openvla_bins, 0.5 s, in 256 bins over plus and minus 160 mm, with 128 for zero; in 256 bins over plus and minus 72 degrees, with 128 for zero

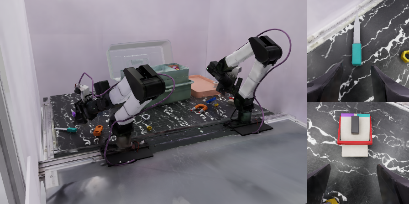R 439 -45 1504, 57 32 75, 72 25 -65, 71. L -341 81 1199, -89 25 39, 29 -34 89, 44. Camera 583, 0 -93 -37

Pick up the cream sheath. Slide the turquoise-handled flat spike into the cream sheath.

139 145 155 131 127 129 204 102 137 144 134 127 133 122
